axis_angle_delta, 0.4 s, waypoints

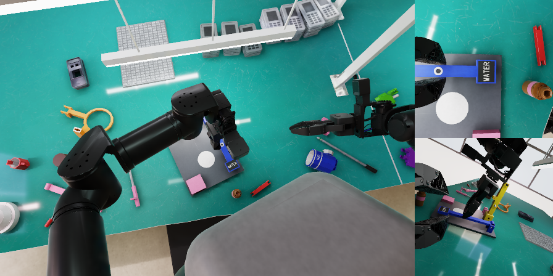R 335 -265 149, 15 96 -25, 46 -29 -84, 34. L 355 -44 43, -19 -5 -98, -24 97 0, 19. Camera 168 51 861, 27 -6 -96, -21 -98 0

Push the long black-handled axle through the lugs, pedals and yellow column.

right position: 0.0 0.1 0.1; gripper: 3.4
left position: -0.2 -0.2 -0.8; rotation: -0.05 0.92 -0.40 0.4; gripper: 0.0
